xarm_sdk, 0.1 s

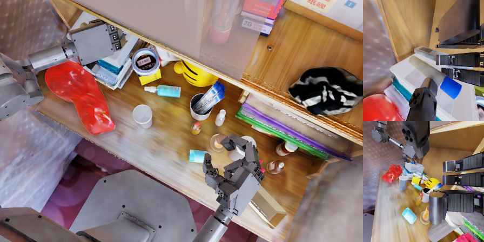R 404 -151 285, 36 89 -29, -82 45 35, 43, tips -61 -65 138, -69 -115 136, -45 -132 134, -6 -90 64. L 580 344 185, 28 57 -77, 95 -30 12, 17, tips -57 95 115, -61 126 120, -30 129 118, -11 105 33. Camera 247 -128 1093, 23 12 -97, 47 -88 0
right.set_servo_cartesian([404.1, -151.4, 284.8, 128.9, 62.9, -166.5])
right.set_gripper_position(296)
right.move_thumb(-60.9, -64.7, 138.2)
right.move_index(-68.9, -114.9, 135.6)
right.move_middle(-44.7, -132.0, 133.9)
right.move_ring(-5.6, -90.1, 64.1)
left.set_servo_cartesian([580.1, 343.7, 185.2, 171.0, -38.3, 78.3])
left.set_gripper_position(111)
left.move_thumb(-56.7, 94.9, 115.0)
left.move_index(-60.6, 125.9, 120.2)
left.move_middle(-29.7, 129.4, 117.5)
left.move_ring(-11.0, 104.9, 32.6)

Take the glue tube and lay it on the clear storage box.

right.set_servo_cartesian([405.3, -154.6, 285.3, 129.0, 63.0, -166.2])
right.set_gripper_position(319)
right.move_thumb(-61.1, -64.9, 138.1)
right.move_index(-68.7, -114.5, 135.4)
right.move_middle(-44.4, -131.4, 133.6)
right.move_ring(-5.6, -90.0, 63.8)
left.set_servo_cartesian([580.2, 343.7, 185.3, 171.0, -38.4, 78.3])
left.set_gripper_position(289)
left.move_thumb(-57.0, 87.9, 123.3)
left.move_index(-60.8, 126.2, 120.4)
left.move_middle(-36.4, 147.4, 125.3)
left.move_ring(-11.2, 104.9, 32.2)
